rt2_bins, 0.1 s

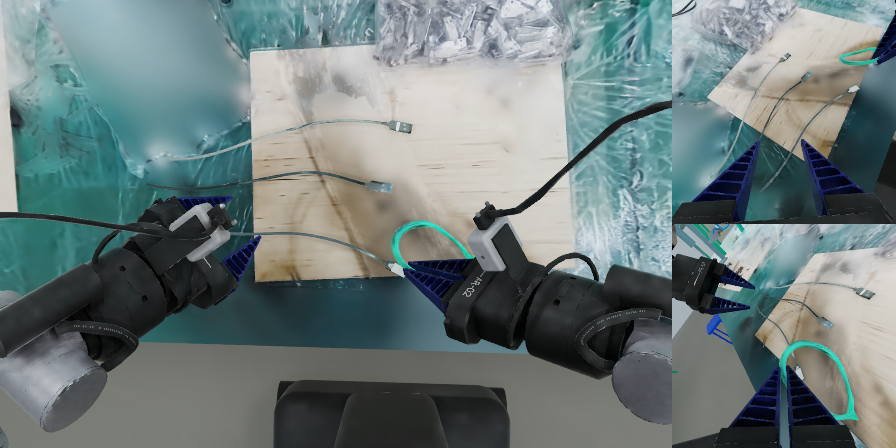R 275 -37 79, 27 81 -52, 64 -55 -54, 9. L 327 163 84, 47 -52 -72, -80 -60 -9, 55. Camera 303 -9 856, 3 8 -100, 2 -100 -8

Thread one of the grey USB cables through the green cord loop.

0 145 116 132 144 145 116 255 128 120 126 135 131 102 155
